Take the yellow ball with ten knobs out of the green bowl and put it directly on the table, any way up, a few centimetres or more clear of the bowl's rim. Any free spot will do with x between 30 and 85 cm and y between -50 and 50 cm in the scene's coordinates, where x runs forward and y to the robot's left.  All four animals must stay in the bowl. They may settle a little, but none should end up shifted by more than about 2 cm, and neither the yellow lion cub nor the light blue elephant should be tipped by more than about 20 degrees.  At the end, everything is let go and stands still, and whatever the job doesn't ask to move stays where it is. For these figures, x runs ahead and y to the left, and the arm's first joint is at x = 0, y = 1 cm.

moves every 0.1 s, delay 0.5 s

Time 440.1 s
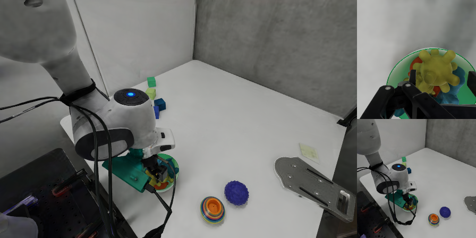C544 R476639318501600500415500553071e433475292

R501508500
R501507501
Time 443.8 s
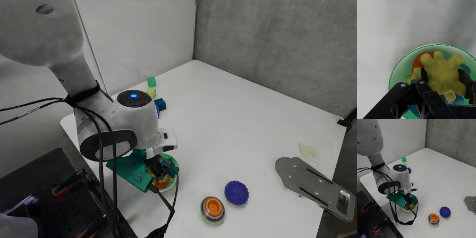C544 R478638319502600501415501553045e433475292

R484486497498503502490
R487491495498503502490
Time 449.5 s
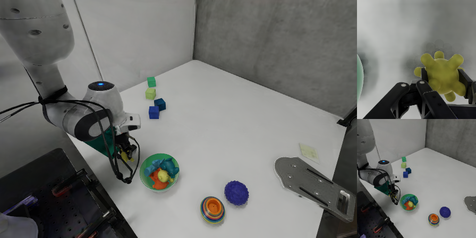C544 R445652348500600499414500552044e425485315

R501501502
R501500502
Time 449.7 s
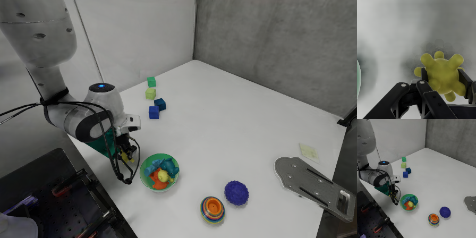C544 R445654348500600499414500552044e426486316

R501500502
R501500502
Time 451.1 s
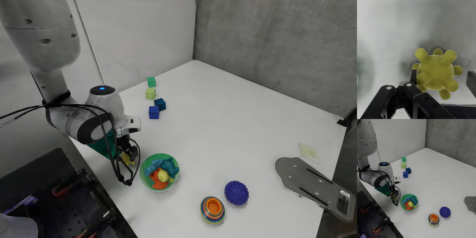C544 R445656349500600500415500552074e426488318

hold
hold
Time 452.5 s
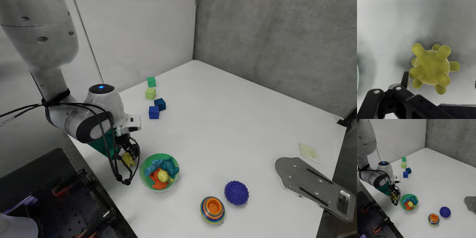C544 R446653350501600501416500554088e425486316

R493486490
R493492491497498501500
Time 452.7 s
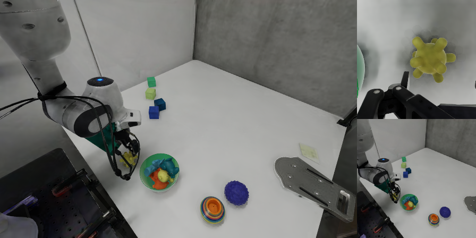C544 R446647351501600502416500554088e423481312

R494494492497498501500
R495494494
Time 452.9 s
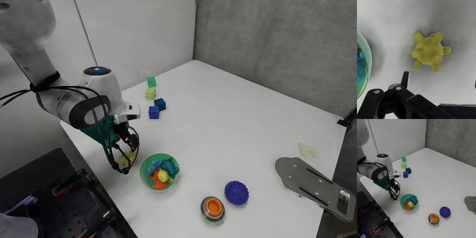C544 R447639351501600502416500554088e420476306

R496494496
R497494497
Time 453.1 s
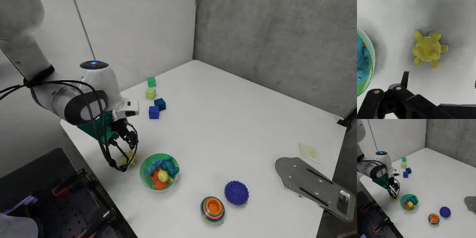C544 R446636351501600502416500554088e418474303

R498496498
R499498499
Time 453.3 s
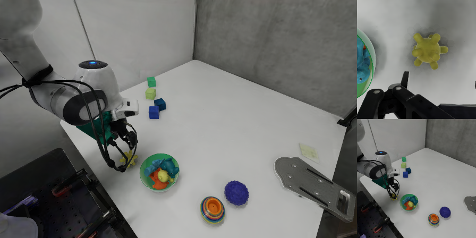C544 R446636350501600502416500554088e417473303

hold
hold
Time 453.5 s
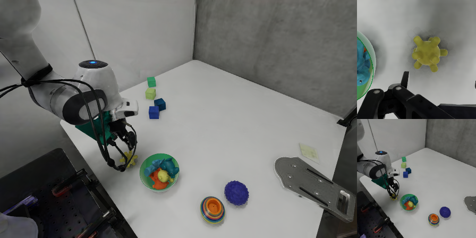C544 R445636349500600500416500554088e417473302

hold
hold
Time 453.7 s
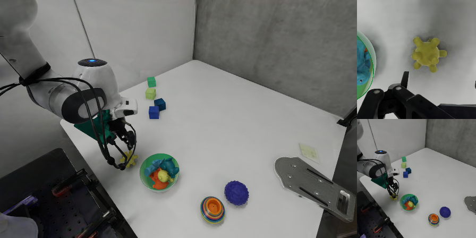C544 R445635349500600500415500553088e416472301

hold
hold
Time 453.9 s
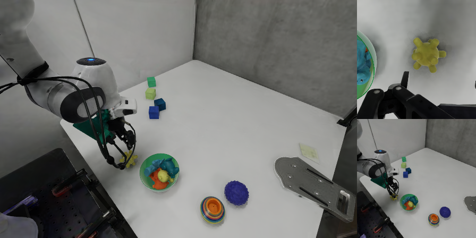C544 R445634348500600500415500552088e416472301

hold
hold
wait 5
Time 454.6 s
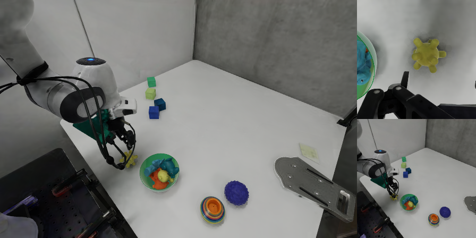C544 R444634348500600500415500553088e416472301

hold
hold
hold
R501500502
R501500502
R501500502
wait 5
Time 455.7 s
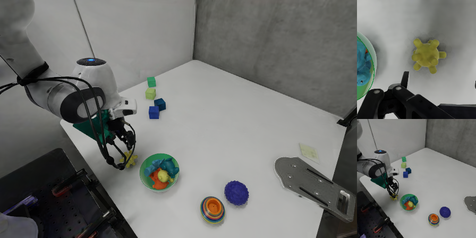C544 R444634348500600500415500553088e416472301

hold
hold
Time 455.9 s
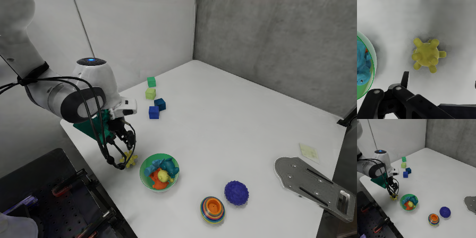C544 R445634348500600500415500553088e416472301

hold
hold
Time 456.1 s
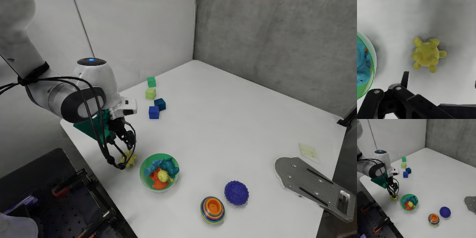C544 R445634349500600500415500553088e416472301

done
